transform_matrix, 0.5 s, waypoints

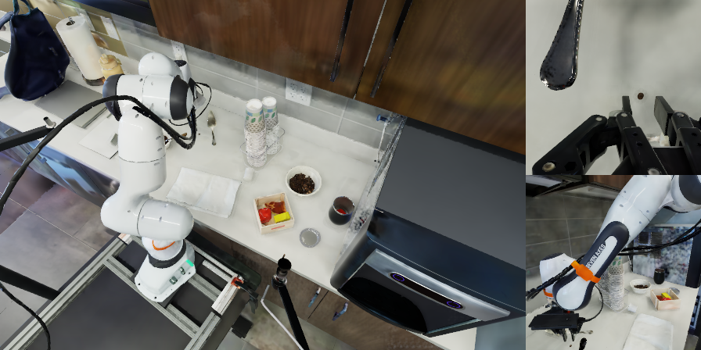R 512 342 64, 0 -1 -100, 71 70 -1, 30. Camera -139 -475 1106, 47 31 -82, 56 -83 0
matrix: -0.703 0.711 -0.001 0.512 0.711 0.703 -0.013 0.342 -0.009 -0.010 -1.000 0.064; gripper: 0.030

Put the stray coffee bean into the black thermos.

matrix: -0.752 0.659 -0.003 0.522 0.659 0.752 -0.005 0.336 -0.001 -0.006 -1.000 0.044
